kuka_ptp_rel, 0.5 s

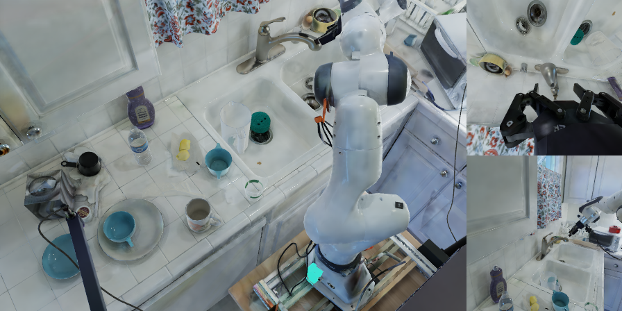R joints -30 38 -25 -82 65 121 -95, 609 -511 441, 63 15 -76, -23 97 0, 87. Camera -115 473 1461, 42 -33 -85, -61 -79 0

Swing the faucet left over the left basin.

PTP_REL {A1 2.09, A2 4.17, A3 2.50, A4 0.31, A5 3.32, A6 6.40, A7 0.02}
GRIP(87.6)
